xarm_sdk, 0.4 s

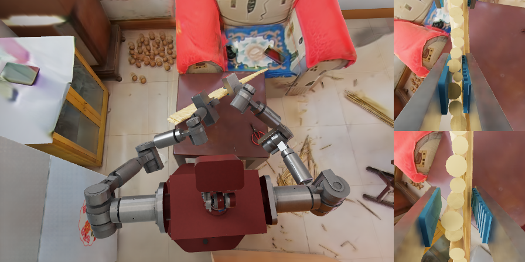R 537 -127 382, 47 13 -87, -76 -44 -47, 30. L 486 -48 386, 62 -34 -71, -77 -44 -47, 9. Camera -20 50 1416, 33 -1 -95, -6 -100 -1
right.set_servo_cartesian([537.0, -126.5, 382.4, -151.6, -6.5, -63.3])
right.set_gripper_position(348)
left.set_servo_cartesian([485.6, -48.0, 386.4, -146.6, -32.3, -79.5])
left.set_gripper_position(105)

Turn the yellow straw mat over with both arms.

right.set_servo_cartesian([537.9, -127.1, 382.1, -151.7, -6.4, -63.5])
right.set_gripper_position(0)
left.set_servo_cartesian([485.2, -48.7, 386.8, -146.6, -32.5, -79.3])
left.set_gripper_position(0)
